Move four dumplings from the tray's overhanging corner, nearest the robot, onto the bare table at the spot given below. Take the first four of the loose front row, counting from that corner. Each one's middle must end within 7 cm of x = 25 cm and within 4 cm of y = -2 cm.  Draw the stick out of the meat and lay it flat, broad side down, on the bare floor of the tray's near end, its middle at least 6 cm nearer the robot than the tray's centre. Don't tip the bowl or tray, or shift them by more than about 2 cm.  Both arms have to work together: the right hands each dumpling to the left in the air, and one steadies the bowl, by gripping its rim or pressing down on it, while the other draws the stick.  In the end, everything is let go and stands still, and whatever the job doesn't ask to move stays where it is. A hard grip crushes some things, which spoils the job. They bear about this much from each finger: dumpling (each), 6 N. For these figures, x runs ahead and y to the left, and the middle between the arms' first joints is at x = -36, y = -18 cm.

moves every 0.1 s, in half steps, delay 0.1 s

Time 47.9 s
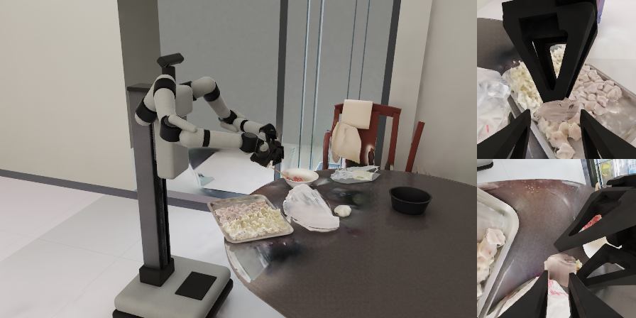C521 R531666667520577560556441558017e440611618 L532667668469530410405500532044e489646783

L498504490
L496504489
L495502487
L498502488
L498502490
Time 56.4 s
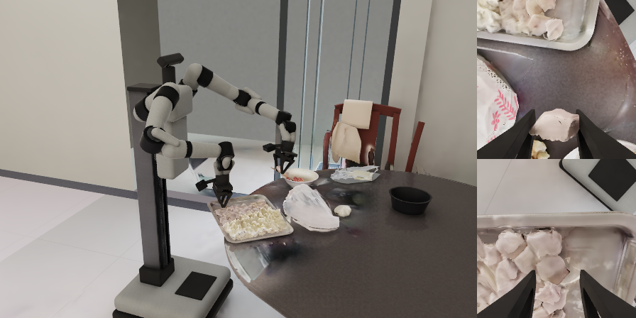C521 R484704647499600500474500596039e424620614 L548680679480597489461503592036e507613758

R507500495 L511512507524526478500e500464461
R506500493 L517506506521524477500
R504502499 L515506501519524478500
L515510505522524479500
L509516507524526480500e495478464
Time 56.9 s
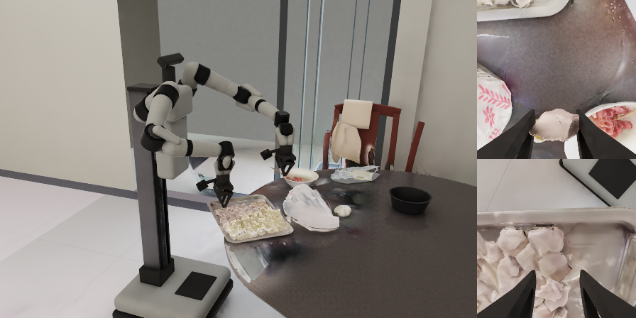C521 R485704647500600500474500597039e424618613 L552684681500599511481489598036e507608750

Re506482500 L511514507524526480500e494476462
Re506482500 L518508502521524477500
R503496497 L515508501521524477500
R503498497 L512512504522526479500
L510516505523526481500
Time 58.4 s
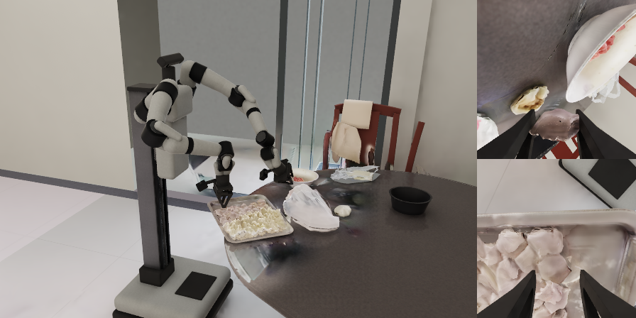C521 R485704647500600499474500597039e425615614 L562694686562567542513439578036e502606732

L506510500505504496500
L504514499
L503516501
L499518503
L499514503
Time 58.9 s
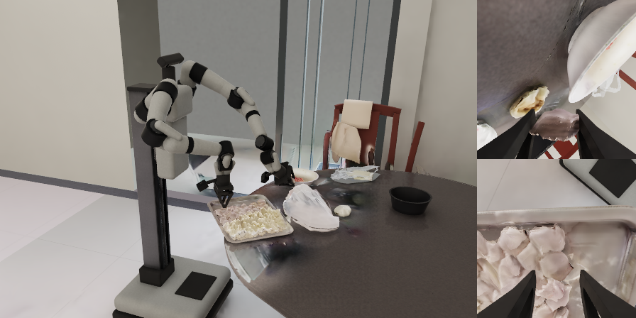C521 R485704647500600500474500597039e426614614 L565695686564564542512437577036e501608729

Re505490502 L499514503
Re505488502 L499516503
R504498499 L498516501
R504498499 L498514501
L498514501
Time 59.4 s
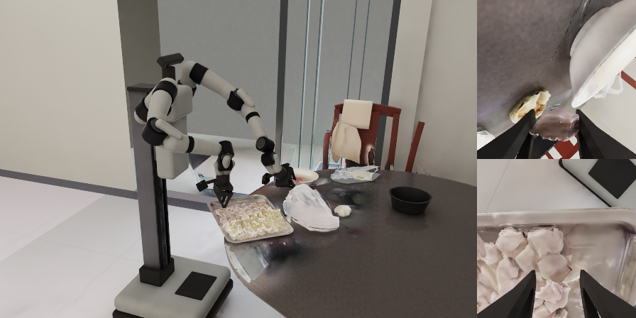C521 R485704647499600500474500597039e426613614 L566697686564564542512437577036e501609728

L500514500
L499516503
L498514501
L498512501
L496510500
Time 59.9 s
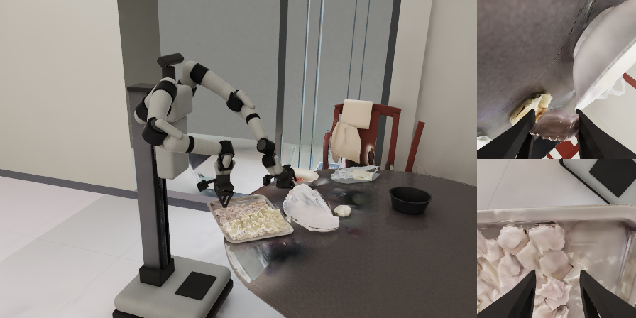C521 R485704647500600500474500597039e426613614 L567699687564564542512437577036e501610728

L496508500
L496506500
L496506501
L494506500
L496506501
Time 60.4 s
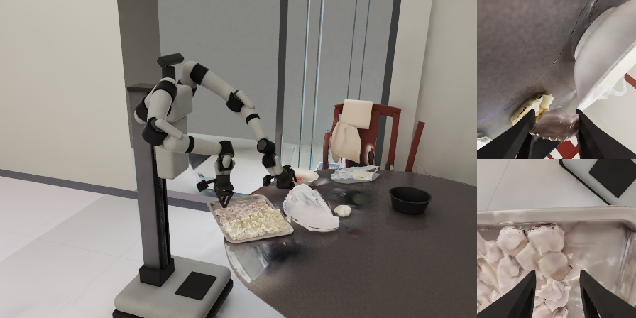C521 R485704647500600500474500597039e426613614 L567699687564564542512437577036e501611727

L496504501
hold
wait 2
L503504503
L508508503
L508510505
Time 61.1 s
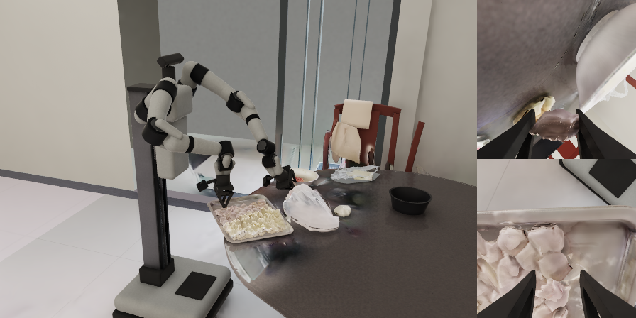C521 R485704647500600500474500597039e426613614 L567700687564564542513437577036e500611727

L507508502
L503506497
L504506499
L506508500
L508508503
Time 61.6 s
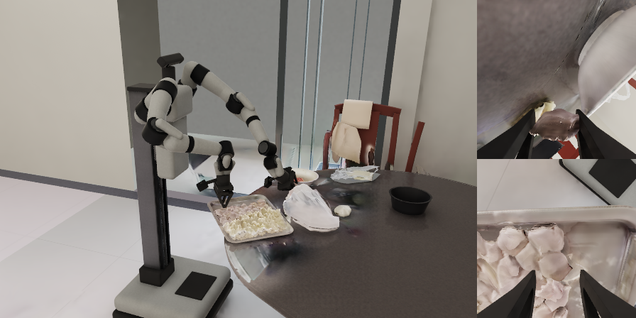C521 R485704647500600500474500597039e426613614 L569702688564564542513437577036e500613726

L507508502
L504506499
L504506499
L506508498
L507508502
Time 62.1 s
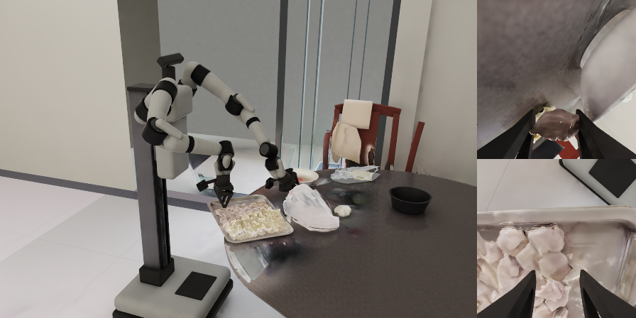C521 R485704647500600500474500597039e426613614 L570704689564564542513437577036e499614725

L504508500
L504508499
L501508497
L499508496
L499506496
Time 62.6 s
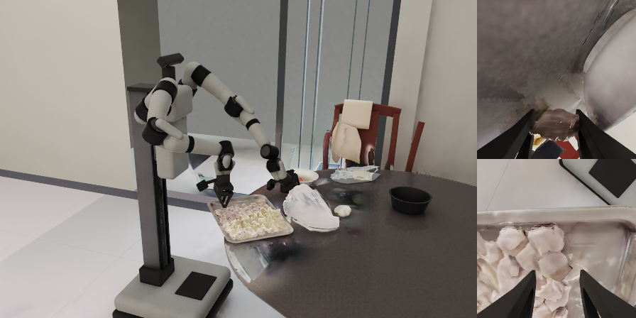C521 R485704647500600500474500597039e426613614 L571706689564564542513437577036e498616723

L499506498
L499508498
L499508498
L499508496
L500500500
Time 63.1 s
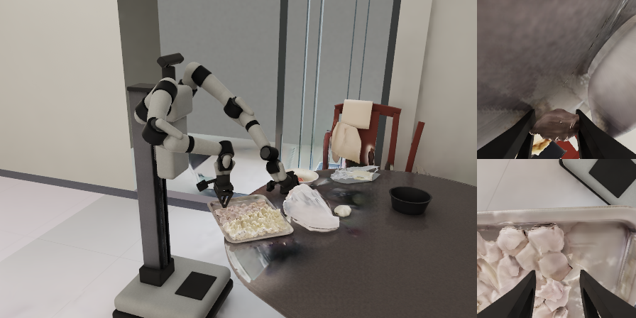C521 R485704647500600500474500597039e426613614 L571707689564564543512437576036e498617722

L500500500
hold
hold
hold
L502496499500500500505
L501496497500500500505
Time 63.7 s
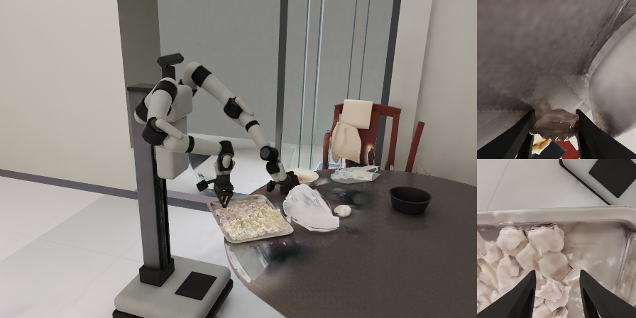C521 R485704647500600500474500597039e426613614 L571707689564564542513437576036e498617722

hold
hold
L493498494
L487496488
L477496483505508502500
L473496485511516502500
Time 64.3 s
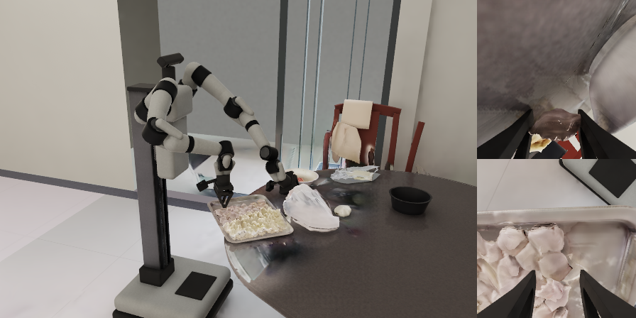C521 R485704647500600500474500597039e426613614 L569707686564564541515436576039e498616722

L482496492509512501500
L489496504511512502500
L488494509516514503500
L487494505513516501500
L493496503508510499500
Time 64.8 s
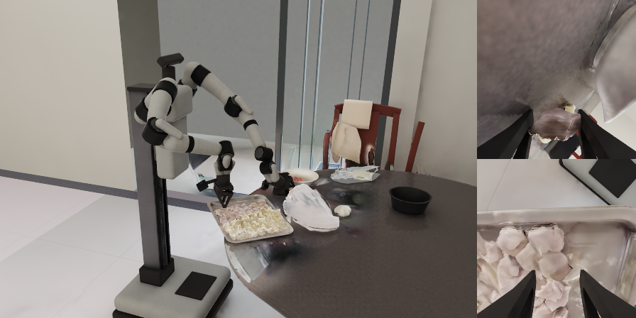C521 R485704647500600500474500597039e426613614 L564706684568562538527430566039e498615723

L496496506508506499500
L496494506511508500500
L491494504511512500500
L489494500511514500500
L495494504508510499500
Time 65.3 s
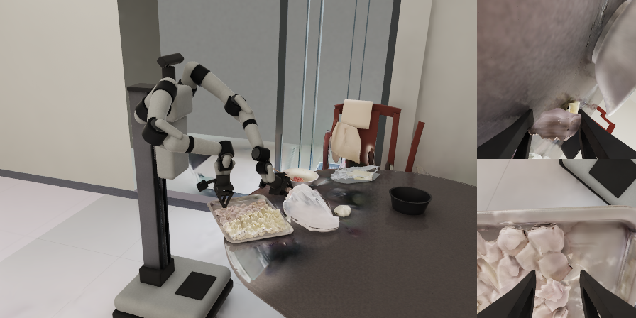C521 R485704647500600500474500597039e426613614 L561706684571561536534426558039e498614724

L502494506
L504494505
L504496505
L503496503
L503496503
L503496503
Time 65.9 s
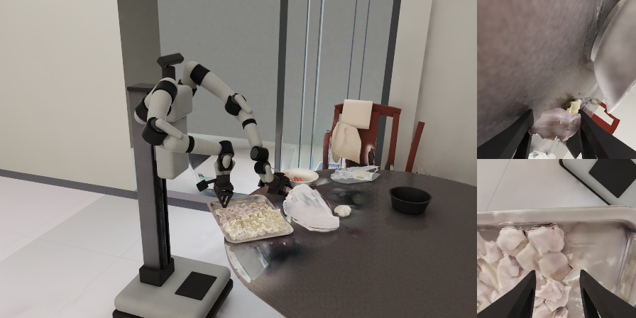C521 R485704647500600500474500597039e426613614 L561706685571560536534425557039e499614725

hold
hold
hold
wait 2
L513502501491490499500
L526502505484480497500
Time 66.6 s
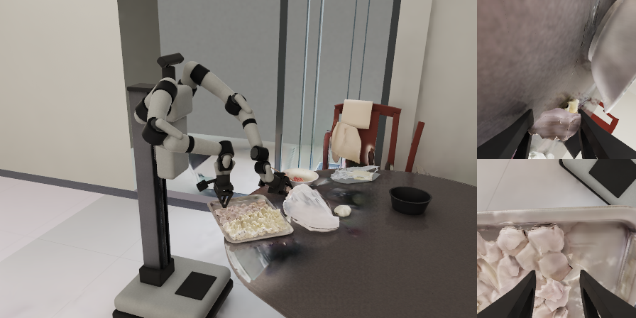C521 R485704647500600500474500597039e426613614 L561706685572560536533425557039e499614725

L522502507489484498500
L511508502489486500500
L511512500485484501500
L516508503485484499500
L507508497491492499500
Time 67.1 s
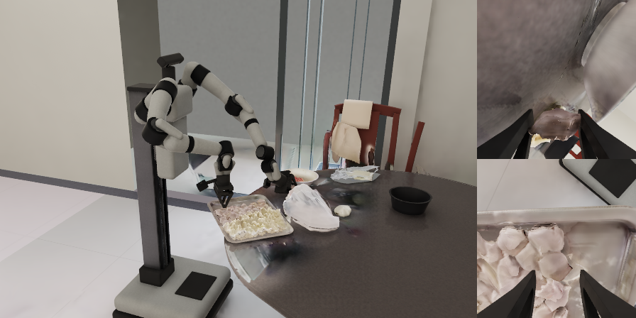C521 R485704647500600500474500597039e426613614 L568705688568561541521431569039e499615724

L503508497492492501500
L505508496490490502500
L509506496489490500500
L507508497491492499500
L507508495491492499500
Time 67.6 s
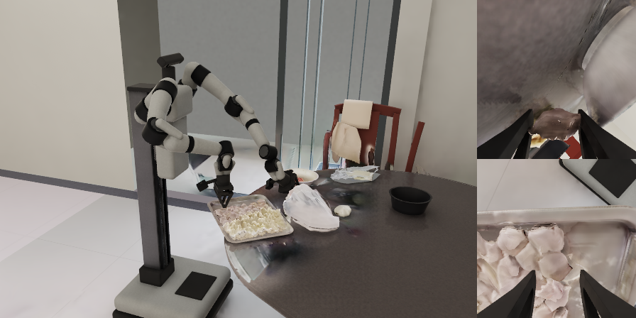C521 R485704647500600500474500597039e426613614 L571705689565563542515435574039e498615723

L503506492494494500500
L499504492
L493506492
L493506494
L497506497
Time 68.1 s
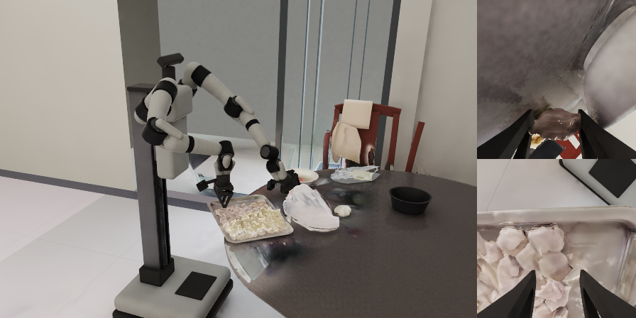C521 R485704647500600500474500597039e426613614 L572705689565563543512436576039e498616722

L496504495
L497506497
hold
L497502497
hold
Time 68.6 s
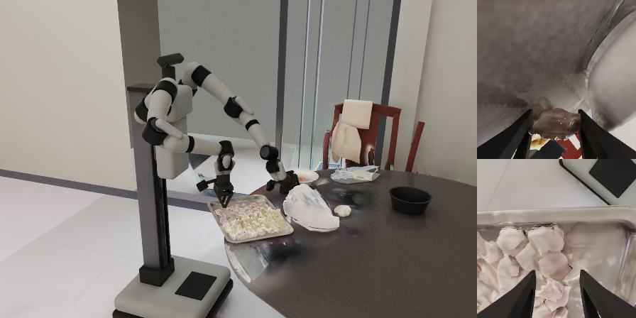C521 R485704647500600500474500597039e426613614 L571706688564564542513437576039e498616722

hold
hold
L503498501499500498510
L503500501500500500510
L499500498500500500505
hold
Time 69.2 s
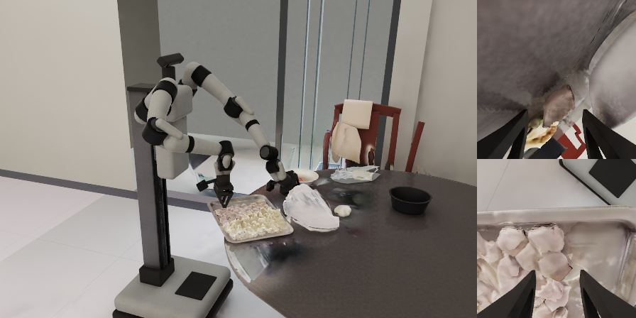C521 R485704647500600500474500597039e426613614 L571706688564564542513437577048e498616723

hold
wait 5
L489496500507510502500
L478494500517522504500
L475494501519524506500
L482494505514518503500
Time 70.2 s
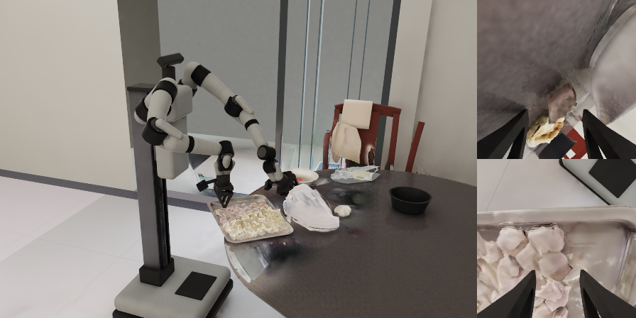C521 R485704647500600500474500597039e426613614 L567706686568562539523432570048e499615724

L488494507511512502500
L495494508509506501500
L496494506507506502500
L491494504509510501500
L488494502510512503500
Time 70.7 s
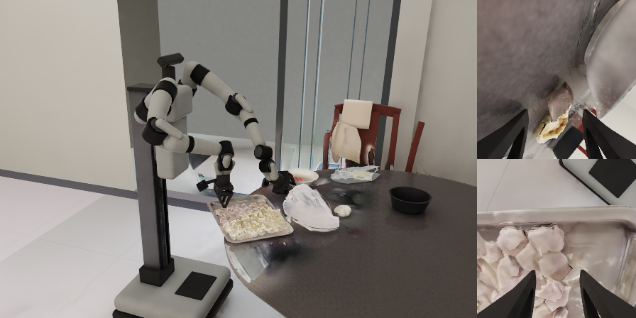C521 R485704647500600500474500597039e426613614 L564705687570561537530427562048e499613726

L489494504510510503500
L494494507507508502500
L498498505
L502498506
L501498504
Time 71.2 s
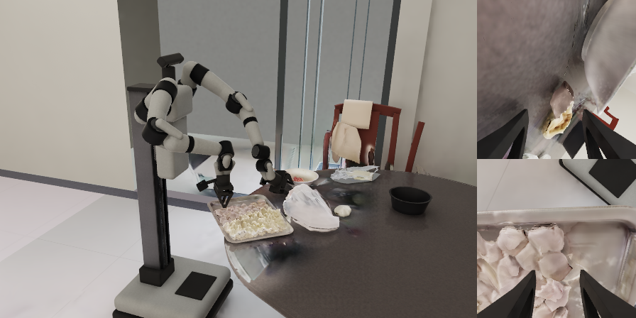C521 R485704647500600500474500597039e426613614 L562704687572560535535425557048e500612726

L501498504
L501498504
L501500504
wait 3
L501500502500498500460
L501500502500498500460
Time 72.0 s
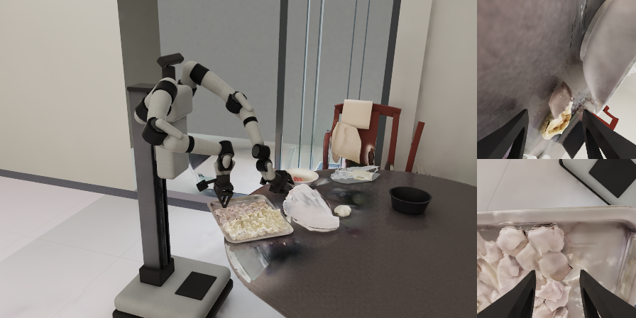C521 R485704647500600500474500597039e426613614 L563704687572560536535425556034e500612726

L499500498500500500472
L499500498500500500493
L499500498500500500505
L499500498500500500505
L500500500500500500505
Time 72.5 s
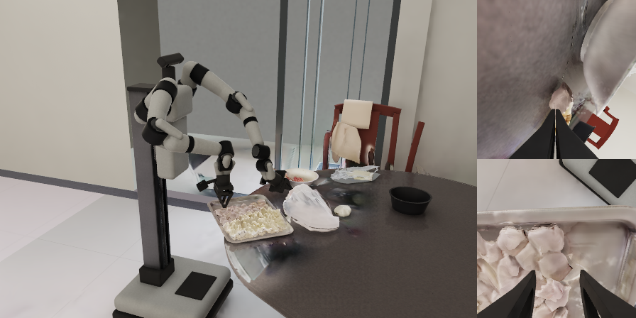C521 R485704647500600500474500597039e426613614 L563704687572560536535425556000e499612726

L502504499502500499505
L503508497500500500505
L502512493500500500505
L496516489500502500505
L495518487498502501505
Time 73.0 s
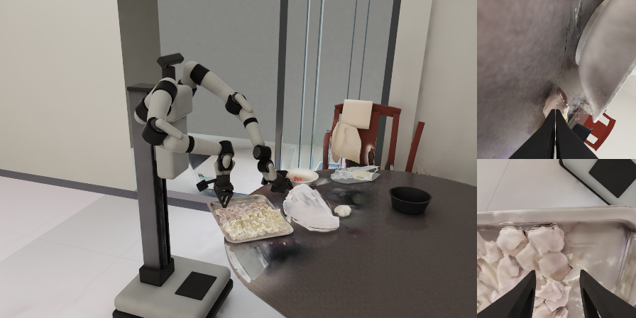C521 R485704647500600500474500597039e426613614 L564705689572558538533423555000e499613725

L496512489498502501505
L499510492498502501505
L503512490498502501505
L503514492498502501505
L499516492498502501505
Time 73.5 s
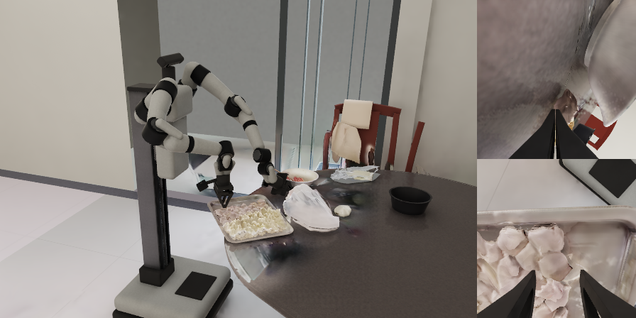C521 R485704647500600500474500597039e426613614 L565708688572558537533423555000e498616723

L499516492498502501505
L499510492498500501505
L502504495496500501505
L507502495496500501505
L511500500496498501505
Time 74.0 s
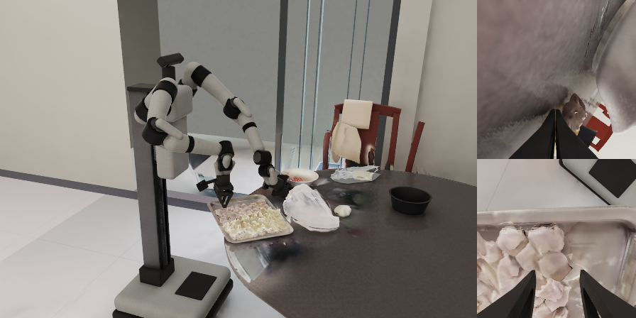C521 R485704647500600500474500597039e426613614 L566710688572559537533424556000e497617722

L506500500498498501505
L503502497498498501505
L505504496496496501505
L508504499494496502505
L503502497496498501505
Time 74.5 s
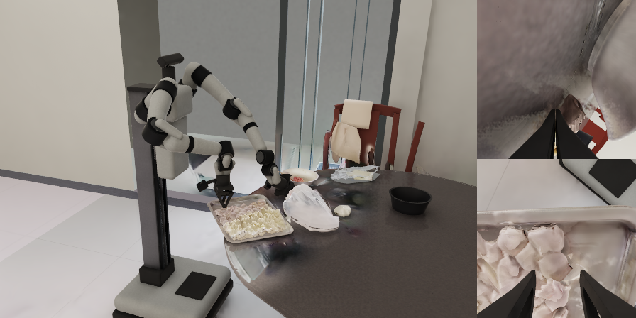C521 R485704647500600500474500597039e426613614 L569709690570560539531426559000e496618721

L503502497496498501505
L506502498496496501505
L508502499494494500505
L503504497496496501505
L503506497494496502505
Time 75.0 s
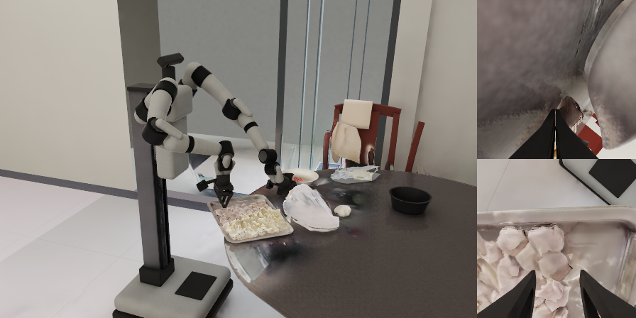C521 R485704647500600500474500597039e426613614 L571709691568561541528427563000e496618719

L505504496494494500505
L507502497494492500505
L504502494496496501505
L501504491494496502505
L502506495493494503505
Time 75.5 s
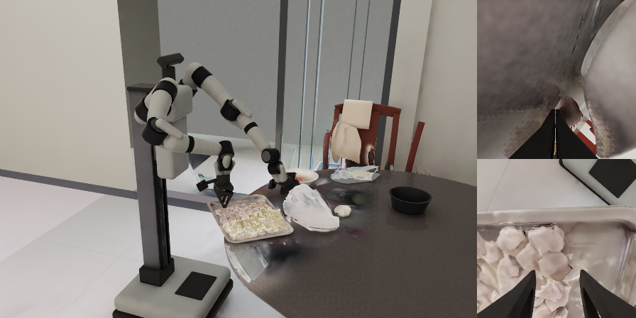C521 R485704647500600500474500597039e426613614 L573709691565563542524430567000e494618716

L506504500492492501505
L504504499496494500505
L504506500496494501505
L505506502494492502505
L511504511496490500505
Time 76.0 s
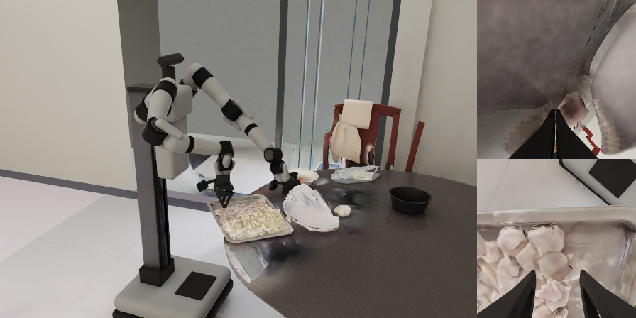C521 R485704647500600500474500597039e426613614 L575709690561567543519435574000e496619716

L509504512497494499505
L507504506496492500505
L508502503494490500505
L513500506494488500505
L507506508496492500505
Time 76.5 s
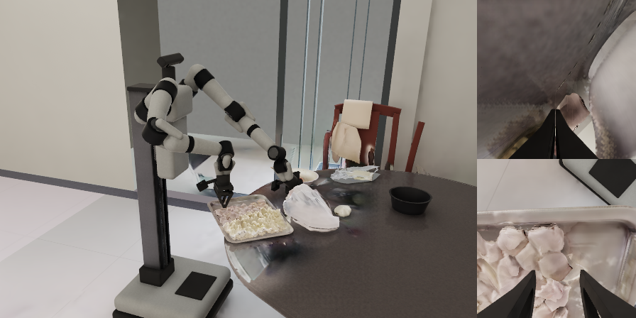C521 R485704647500600500474500597039e426613614 L577709691557569545513438578000e498622719

L502506506499498498505
L498504501500500500505
L502500499498500501505e503508507
L502500499500500500505
L501502502500500500505
